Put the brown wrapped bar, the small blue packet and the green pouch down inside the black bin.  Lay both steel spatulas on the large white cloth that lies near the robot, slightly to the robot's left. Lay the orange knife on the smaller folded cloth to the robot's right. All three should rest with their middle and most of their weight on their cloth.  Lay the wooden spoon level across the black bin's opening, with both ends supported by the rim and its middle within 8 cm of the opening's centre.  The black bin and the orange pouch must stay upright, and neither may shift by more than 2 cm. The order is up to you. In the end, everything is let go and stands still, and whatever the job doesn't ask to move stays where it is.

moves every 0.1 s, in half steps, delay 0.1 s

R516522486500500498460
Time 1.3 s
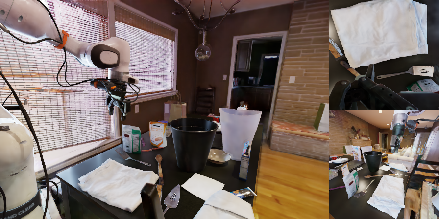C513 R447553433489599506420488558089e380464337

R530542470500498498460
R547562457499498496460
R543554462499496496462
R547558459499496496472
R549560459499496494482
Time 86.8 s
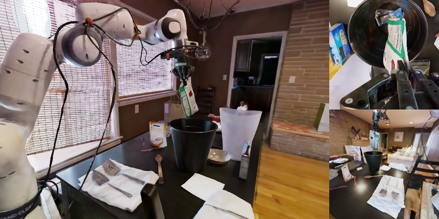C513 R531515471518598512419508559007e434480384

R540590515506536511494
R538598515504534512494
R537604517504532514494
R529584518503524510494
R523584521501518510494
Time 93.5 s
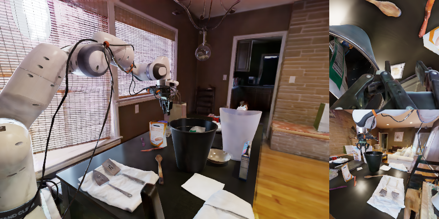C513 R506564503510599506452499588044e431488400

R461554513500504488500
R456564516500506488500
R463552513500504488500
R464556517502502488500
R466562519502504488500
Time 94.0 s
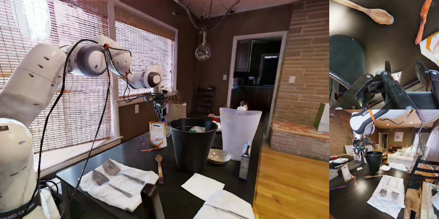C513 R497576507512599506456500590044e428488402

R463572521502504488500
R472562518502502488500
R471566522502502488500
R473570524502504488500
R469578526502504488500
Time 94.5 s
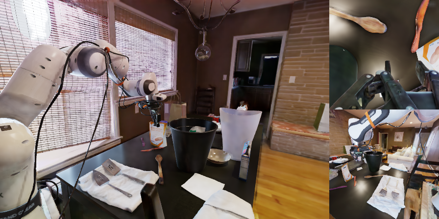C513 R490586511514599506459501591044e427489404

R475564524503502490500
R475568524505502489500
R475572526505502489500
R472580528504502487500
R475566524502502488500
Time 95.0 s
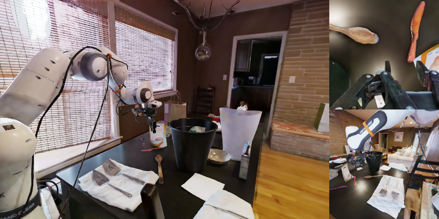C513 R483601515517598506463501593044e425493409

R473568526505502489500
R472570528505502489500
R472574528505502489500e477532537
R475564524505500489500
R477560523505500489500
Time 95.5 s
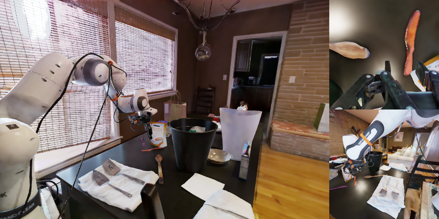C513 R477613519520598506467501594044e424498414

R479550523505500491500
R483544521505500491500
R487538520505498491500
R491532519505498491500
R495526519503498492500
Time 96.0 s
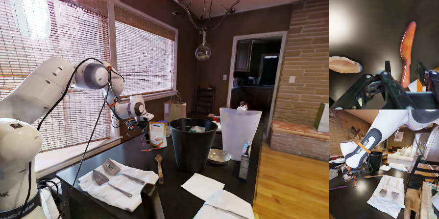C513 R473621520521598506469501595044e421502418

R497522519503496492500
R498520518503496492500
R498520518505496491500
R497520519505496491500
R498516518505496491500
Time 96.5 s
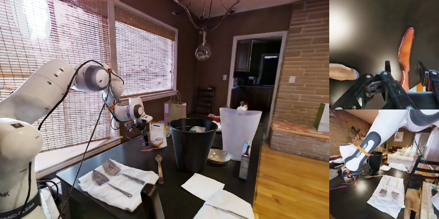C513 R471625521521598506471501596044e421504420

R500512516503496492500
R502506516503496494500
R504504514503494494500
R506502513503494494500
R504504512503494494500
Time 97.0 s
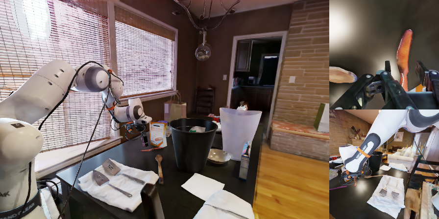C513 R471626522522597506471500596044e420505420

R503504510503496494500
R501504508
R501502504
hold
hold
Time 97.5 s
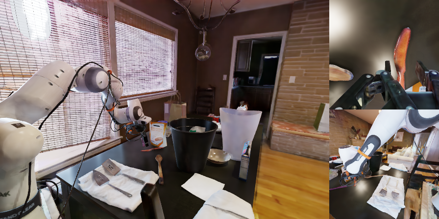C513 R471627524525597508469500595044e420505421

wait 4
R500504500
R500510500498498500500
R500512502
R500518502500496500500
R503522504
R503520506
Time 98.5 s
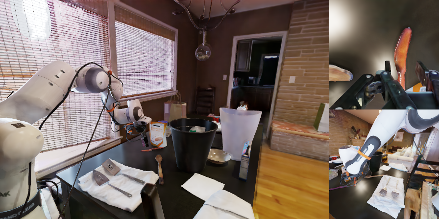C513 R471628524525596508468500595044e420506421

R505520505500496502500
R507520505
R507518505
R507520505
R507522505
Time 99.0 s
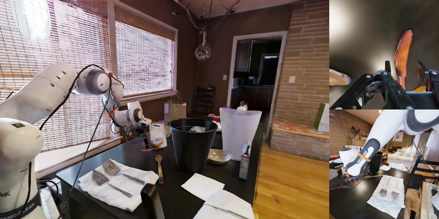C513 R472631524525597508468500595044e420508422

R507520505
R509520505
R509520505
R509518505
R509520505
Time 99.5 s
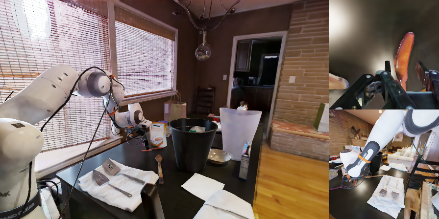C513 R472634524525597508468500595044e421510423

R509522505
R509520505
R509520505
R506522503
R506518503
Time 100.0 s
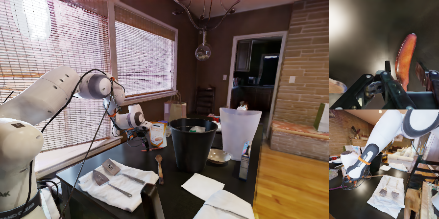C513 R473637524525597508468500595044e421513424

R506520503
R506520503
R505520503
R504526501
R500500500500500500500
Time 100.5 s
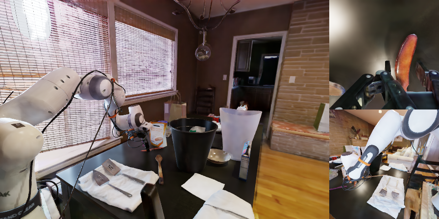C513 R473638525525596509468500595044e422514424

hold
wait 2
R500500500500500500460
R500500500500500500460
R500502498500500500460
R499502496498500500470
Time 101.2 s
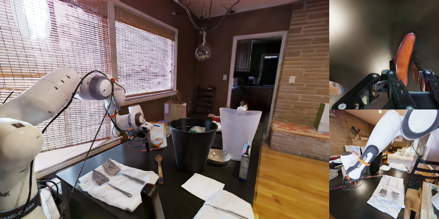C513 R473637526525596509468499595025e421513424

R499504494498500500476
R499504494498500500476
R499504496498500500476
R499504496
R499504496
R499504496
R499504496
R499504496
R499504496
R499504496
R499504496
R499504496
R499504496
R499504496
R497504496
R492464469
R484424442
R483398405
R482376385500498500490
R483392407
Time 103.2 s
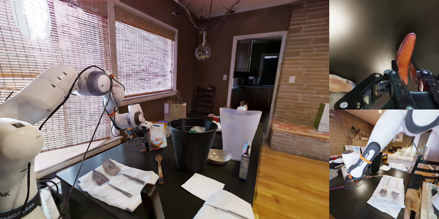C513 R473631517525597506469502595025e421506421

R487416407506494501490
R493442408506490501490
R501460401508488501490
R502466423508488501490
R504466423508488501490
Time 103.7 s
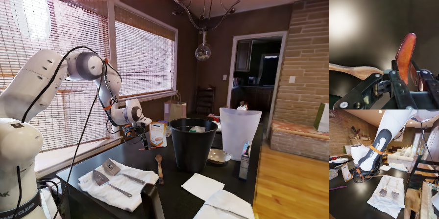C513 R474624500525597505468503595025e419492411

R506464423508488501490
R509466416508486501490
R507466430508488499490
R506464428508486499490
R506464426510486499490
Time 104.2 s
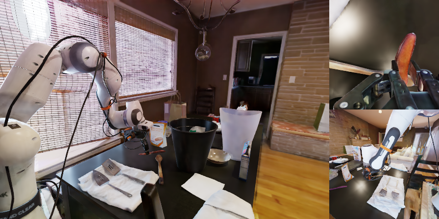C513 R477624486523597505465503594025e421486404

R509464418510486499490
R507466432510488499490
R511464430510486499490
R513464430510486499490
R517464421508486497490
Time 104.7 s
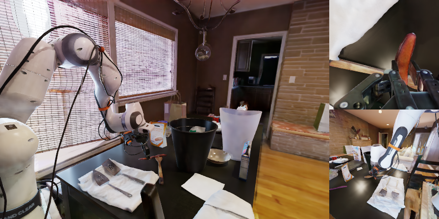C513 R479624471522597506462503592025e422481397

R514464438508488497490
R518464437510486497490
R522464436510486497490
R528464427510486497490
R524464440510488497490
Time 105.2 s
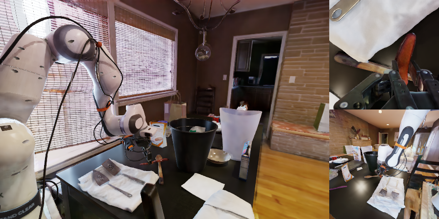C513 R484624455521597507458503591025e423477390

R528464442510486497490
R531462443510486497490
R538462436510486497490
R534464451510488497490
R538464450510488497490
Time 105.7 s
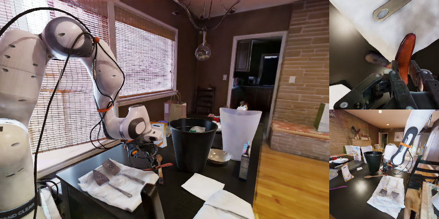C513 R491623440521598507453503588025e426475382

R542464452510488497490
R549462445510488497490
R544464456509490495490
R550462455509490493490
R555462456509490493490
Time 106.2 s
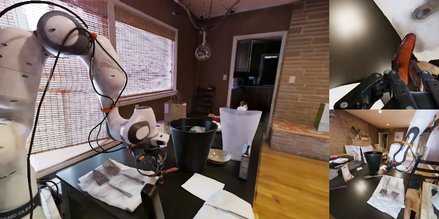C513 R498622429519598508450502587025e429474376

R562462451509488493490
R555464460509490493490
R563464459509490493490
R569462460507490493490
R579462455507490493490
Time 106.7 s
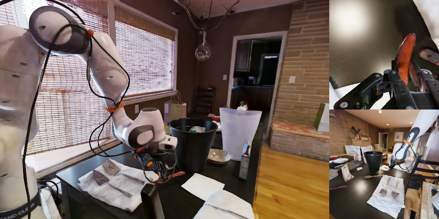C513 R506621418518598511447501585025e432473369

R570466464505490493490
R571470462505490495490
R573472462503490495490
R583474456503490495490e518508471
R574476466503492495490
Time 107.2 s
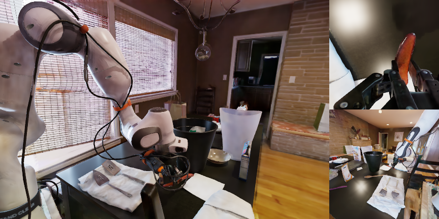C513 R517618406519597512443501582025e435474362

R576478465505490495490
R578478463505490495490
R585476454505490495490
R575476461503492495490
R579476461503490495490
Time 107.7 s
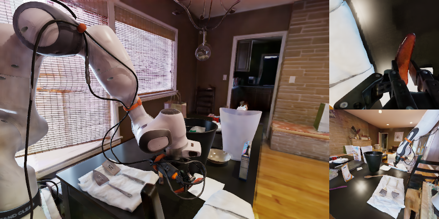C513 R528617395519597513440501580025e438476357

R581476461505490495490
R589474456505490495490
R578476463505492495490
R581476461505490495490
R583476460505490495490
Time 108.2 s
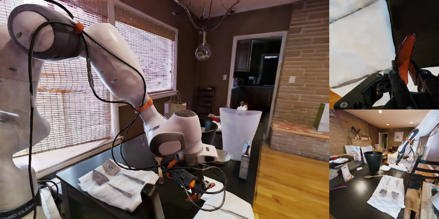C513 R538616385518598513437501578025e442479352

R591472455505490495490
R580474463505492495490
R583480460505492495490
R583488460507490495490
R571488472507492495490
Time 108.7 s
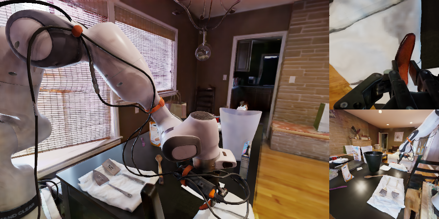C513 R549615375517598514434501575024e447483348

R565500477507492495490e530530486
R558512484505494495490e531532490
R548506493505494493490
R542512500503496494490
R537514503503496494490
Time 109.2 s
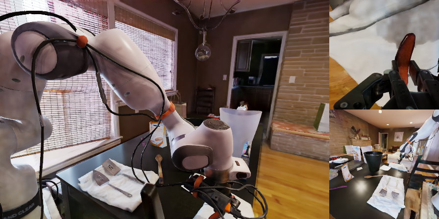C513 R554619371516598515433499574024e451487345

R535514503503496492490
R535510501503496492490
R535506501503498490490
R536502501502498488490
R538498501500498488490
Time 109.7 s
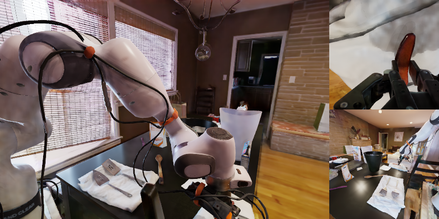C513 R554625371513598516432497574024e454491344

R538498501500498488490
R538498501500498488490
R536494501500498488490
R535490501500498488490
R533488502500496488490
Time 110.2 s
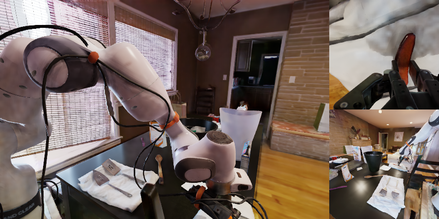C513 R555628371514598516433497574024e456493344

R532488500500496488522
R532488500500498488522
R533488502500498488522
R528488500501498490513
R518488502501498494500
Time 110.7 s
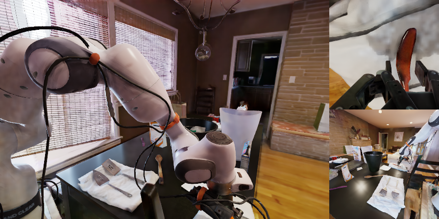C513 R557628370517597517432500573047e456493344

R510490501
R504494501
R500496502
hold
R496498503
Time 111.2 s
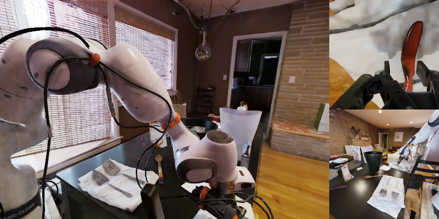C513 R559627370519597517431501573047e456493344

R496498503
R496498503
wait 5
R496500499
R496500499
R496500499
R496500499
R498500498
hold
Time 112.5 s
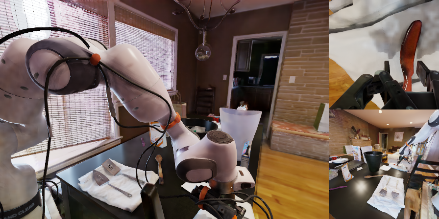C513 R559627371519597517432500573047e456493344

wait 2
R497460505
R495424509500498500500
R486412518500494500500
R473416526500490502500
R455440542501486504493
R443466556503482506493
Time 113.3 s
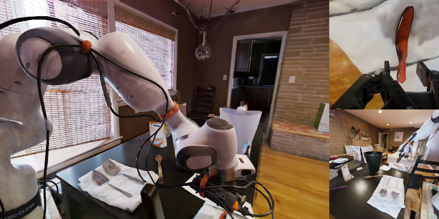C513 R559615375520596519429500570044e452488345

R435490568503478506495
R431502572503476506500
R431508574503476504500
R449504553502482502500
R453502553504482499500
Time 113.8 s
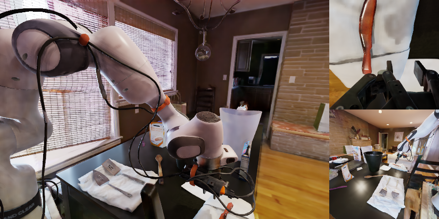C513 R548615388514596524420497560039e449484346

R455502555504482497500
R450504565504480497500
R461502554504484497500
R459502556504482497500
R460502558505482495500
